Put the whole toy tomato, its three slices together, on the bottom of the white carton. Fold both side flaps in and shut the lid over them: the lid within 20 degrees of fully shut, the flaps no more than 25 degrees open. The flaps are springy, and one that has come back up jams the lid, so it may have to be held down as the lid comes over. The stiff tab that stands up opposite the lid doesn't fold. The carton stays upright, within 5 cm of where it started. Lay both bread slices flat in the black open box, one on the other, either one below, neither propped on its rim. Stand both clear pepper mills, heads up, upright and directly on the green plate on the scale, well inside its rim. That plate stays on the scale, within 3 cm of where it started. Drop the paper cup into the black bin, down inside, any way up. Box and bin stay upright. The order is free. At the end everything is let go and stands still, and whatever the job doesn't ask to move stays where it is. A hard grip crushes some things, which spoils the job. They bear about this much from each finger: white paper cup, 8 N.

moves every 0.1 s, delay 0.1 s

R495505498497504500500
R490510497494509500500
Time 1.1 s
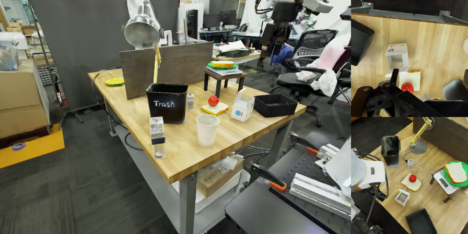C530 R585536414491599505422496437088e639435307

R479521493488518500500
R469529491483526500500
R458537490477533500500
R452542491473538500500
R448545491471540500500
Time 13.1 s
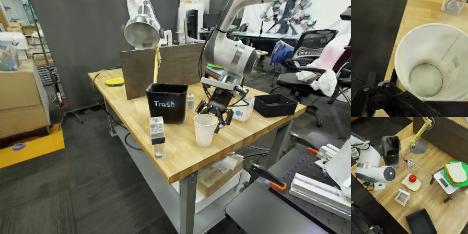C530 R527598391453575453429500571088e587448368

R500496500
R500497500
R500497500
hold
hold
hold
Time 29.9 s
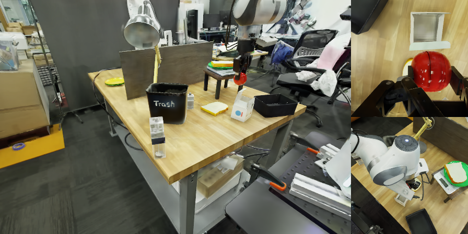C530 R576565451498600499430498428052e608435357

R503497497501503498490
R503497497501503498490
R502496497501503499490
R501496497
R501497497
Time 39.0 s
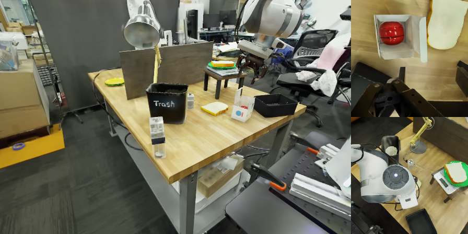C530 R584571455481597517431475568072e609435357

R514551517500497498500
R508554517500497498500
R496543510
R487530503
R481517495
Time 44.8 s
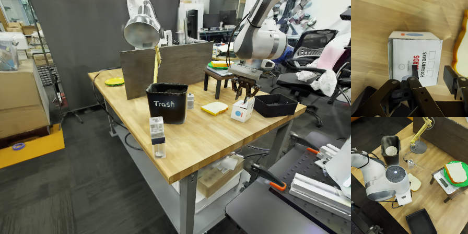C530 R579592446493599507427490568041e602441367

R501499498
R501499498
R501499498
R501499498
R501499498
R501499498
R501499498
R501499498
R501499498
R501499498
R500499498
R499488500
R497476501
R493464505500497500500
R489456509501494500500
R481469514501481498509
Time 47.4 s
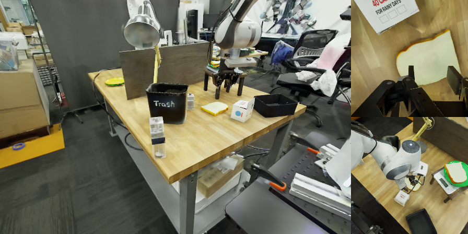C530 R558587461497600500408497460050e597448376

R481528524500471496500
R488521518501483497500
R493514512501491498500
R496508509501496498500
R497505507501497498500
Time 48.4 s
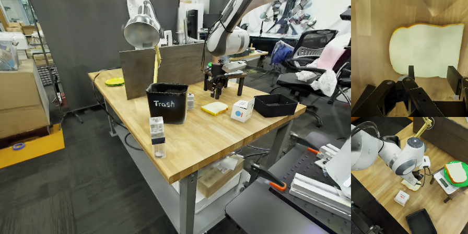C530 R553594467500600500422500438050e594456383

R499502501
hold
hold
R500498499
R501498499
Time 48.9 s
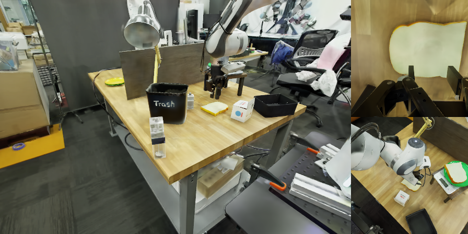C530 R553595468500600500421500439050e594457384

R501498498
R501498498
R501498498
R501498498
R501498498
R501498498
R501498498
R501498498
R501499498
R501499498
R501500498
R501500498
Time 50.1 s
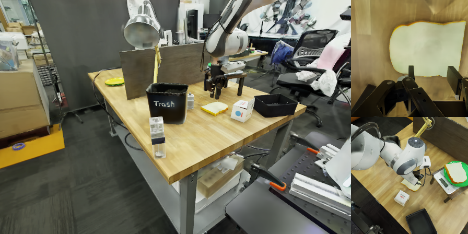C530 R553594468500600500421500439050e594456384

hold
hold
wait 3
R500510501
R500519501
R499532501
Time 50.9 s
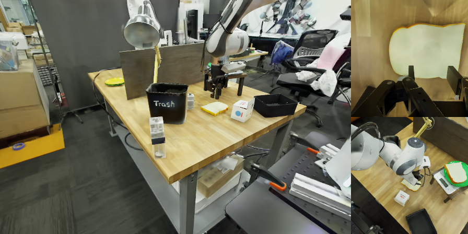C530 R553595466501600499421500439050e594457384

R498542504
R497544506
R496541507
R496534509
R495529511
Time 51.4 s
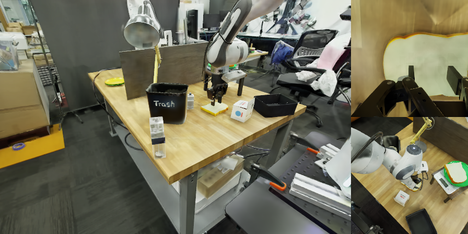C530 R554607464501600498421500439050e592461387

R494520513
R494514513
R494510513
R495510512
R492511505
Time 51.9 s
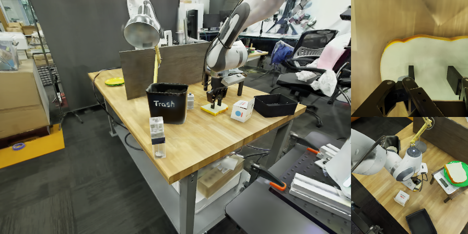C530 R554609464501600498421500439050e591463389

R490511499
R485510488501498500500
R482509477500496500500
R477509461499492499500
R475508448498489499500
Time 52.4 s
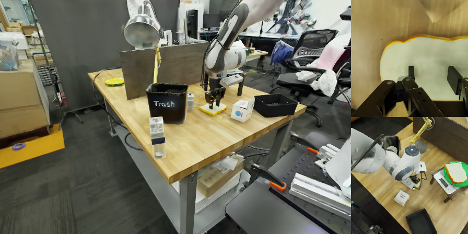C530 R551609463501600500423500437050e590463388

R474507437497488498500
R474507430496487498500
R478507428496487497500
R483507428496487497500
R492507429496488497500
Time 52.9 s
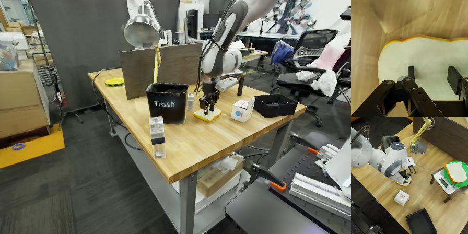C530 R540609443504600498435501424050e586459381

R500507430497488497500
R510506430497489497500
R519506430497489497500
R526506428496489497500
R531506428496489497500
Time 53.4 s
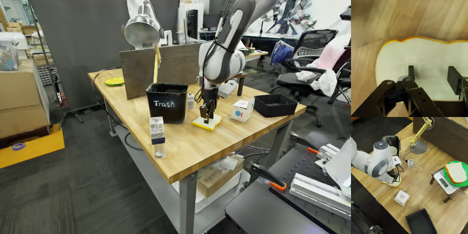C530 R539609426506600498446501416050e584454375

R534505427496489497500
R536505427496489496500
R537505427496489496500
R537504428497489496500
R534504435497490496500
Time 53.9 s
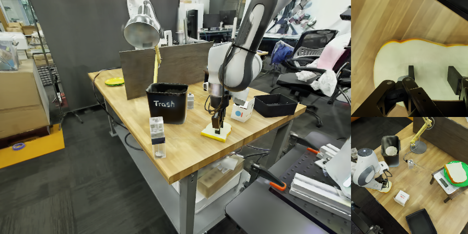C530 R549609403510599497459501409050e587447367

R532504442497492496500
R525501459498495497500
R518497474498497498500
R514494485
R510491491
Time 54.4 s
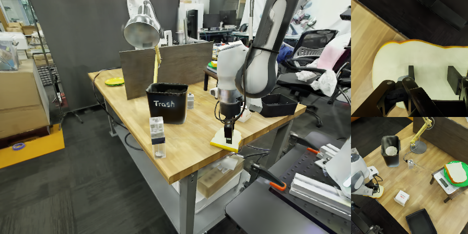C530 R555609390512599495465500406050e588443361

R507482493
R506472495
R503469492506500497500
R501468489513501496500
R499476482524502493505
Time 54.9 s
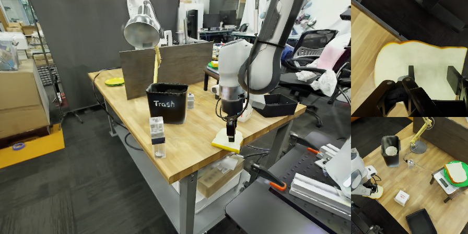C530 R555604389515599500466505406050e590440356

R497484474532503491505
R495490471538503490505
R493493473543503489500e470503459
R491494475548503488500e458511457
R486494478552503488500e445521454
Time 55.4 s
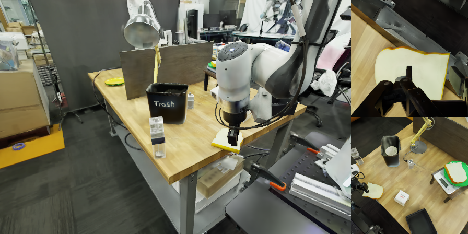C530 R557601379528590533466541416055e586439345

R482505483545501491500e435531460
R479518484535500493500
R484533492520500495500
R492541502511501496500
R496532508505501496500
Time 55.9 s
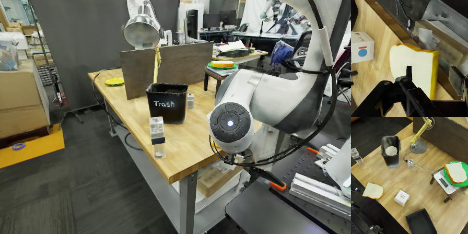C530 R552604372534567567469575441055e571446333

R498520509503501497500
R498508507
R497501505
R498499504
R499499503
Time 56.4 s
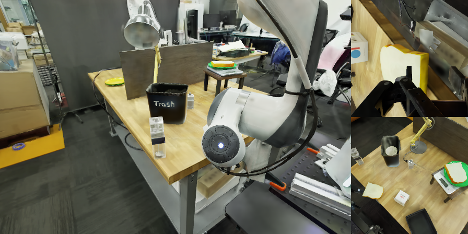C530 R552609373535565568470576443055e563453333

R500499503
hold
hold
hold
hold
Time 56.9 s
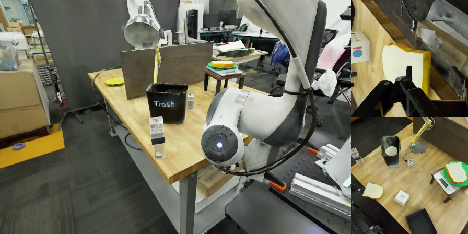C530 R552609374536564568470577444055e563453333

hold
R505505507
R510509515
R514510520
R517511521
R517509519497502501500
R517507517497503502500
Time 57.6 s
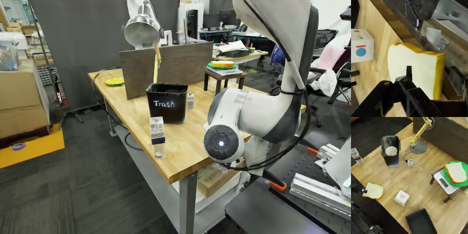C530 R555610382536562570473579445055e562454335

R514505509497503502500
R510504502497502502500
R507504496497501502500
R506504493497501502500
R506504493497501502460
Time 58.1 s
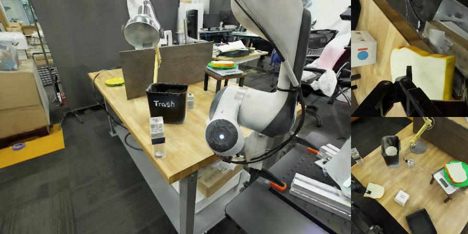C530 R557610386537562569472578445055e562455337

R506504493498501502460
R505502495498501502460
R504501497499501502461
R502500498499501501474
R501500498499501501474
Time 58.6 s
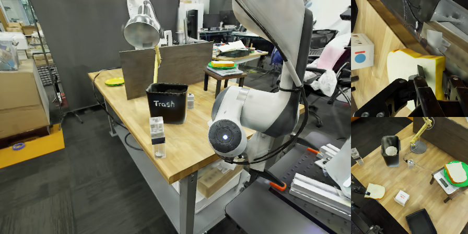C530 R558611385536563569471577444026e562454337

R502491499499501501474
R503483501
R503474503
R504466505499500500476
R505459507499500499477
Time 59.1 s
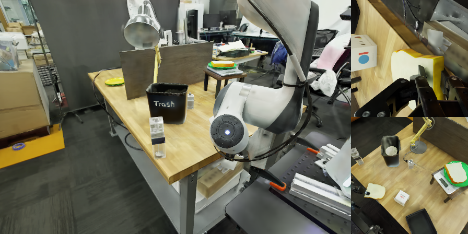C530 R559607385535564568468577444021e567450338

R506454509499499498479
R507448512499499497482
R508444514499499497484
R508447512499500497487
R507452509499500497490
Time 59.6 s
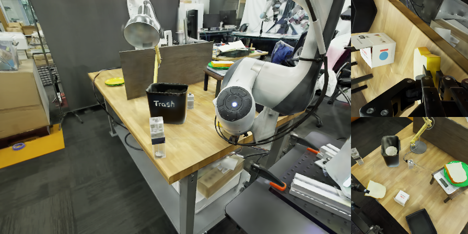C530 R560593390534565568468576443009e580441338

R506465505500500497492
R505476504501501496492
R505484503501501496492
R504489503501501495492
R502490504501501495492
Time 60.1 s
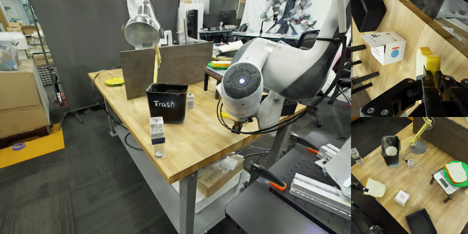C530 R561586390533567567467575442009e591435337

R502490504501501495492
R499491504501500496492
R496492503
R495495502
R496497500
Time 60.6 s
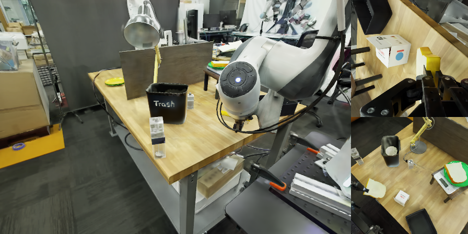C530 R562584392536565567470576443009e591435337

R497500499
R498501498
R499501498
hold
hold
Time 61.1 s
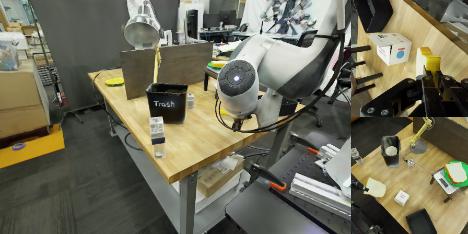C530 R562583391536565567470576443009e592435337

hold
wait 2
R506491500500502500492
R512481500500503500492
R524462503500506501492
R534446505499508502492
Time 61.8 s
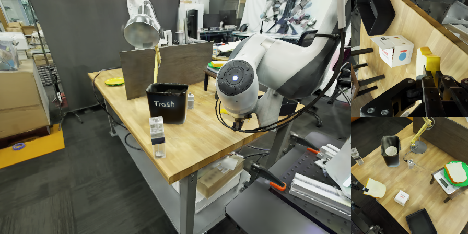C530 R564580392540563567469578445009e597434336

R545441512497512503492
R553441519496514504492
R559454534495519505492
R561466544495522506492
R561482557495526505492
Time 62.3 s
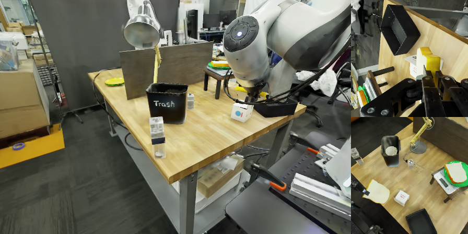C530 R580561401552564557458577452009e619430335

R560493566496529504492
R557498575497530503492
R553501582498530502492
R551505585497530501492
R551508587497530500492
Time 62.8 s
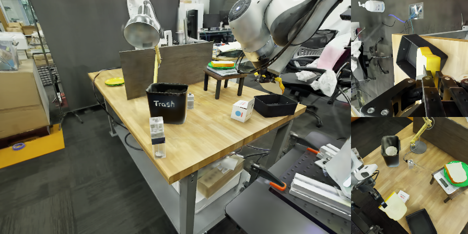C530 R603557424565571529437571468009e621431340

R549521583498528499492
R547533578499525498492
R541546562500518497492
R537554548501511497492
R532559534501505497492
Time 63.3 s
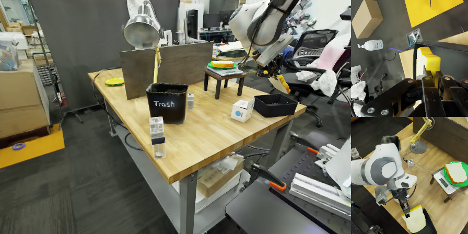C530 R618566445569572505429569486009e601437356

R529560523501502498492
R525552517
R521543514
R516535513503501500492
R513530512503502500492
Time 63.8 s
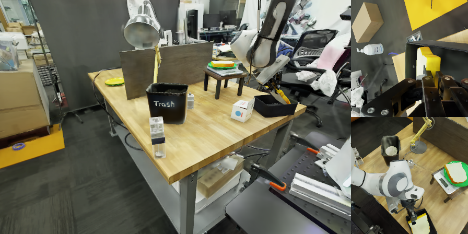C530 R625583449571571504430570486009e589446368

R509521510503502500492
R508515509503502500492e500509514
R507510508503501501492e503506511
R507507508503501501492
R508505508503501501540
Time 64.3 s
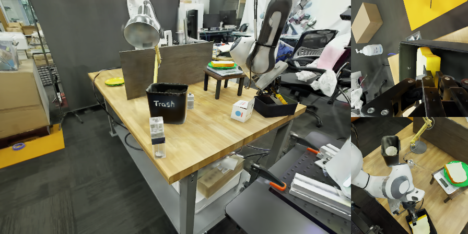C530 R626588450571571503430570486009e587450372

R508505507503501500540
R506509506503499505540
R503512505502498509540
R500516502501497515528
R498518497500496519516
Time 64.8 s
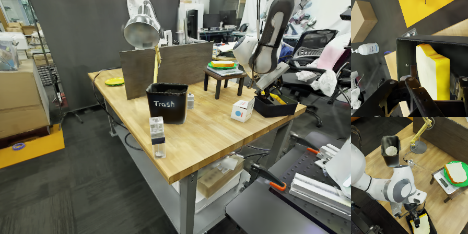C530 R627591453565576506425565490057e590450374

R496515493499495520500
R494509490498495520500
R491494488498496515500
R487481488498497510500
R484471487498498506500
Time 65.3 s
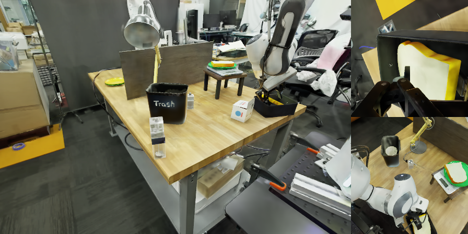C530 R626596454550586509415551487060e596448375

R482468486498499505500
R485467484497499503500
R487468483496499502500
R491477483496499501500
R493485483496499501500
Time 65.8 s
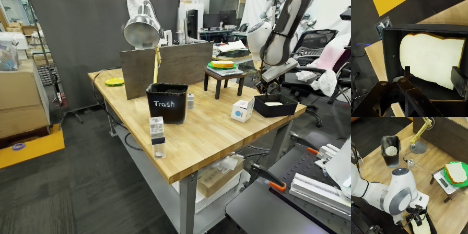C530 R622586454547587511413548488060e601443370

R495493484496499501500
R497496485496499501500
R497497486496499501500
R497497487496499501500
R497496489497499501500
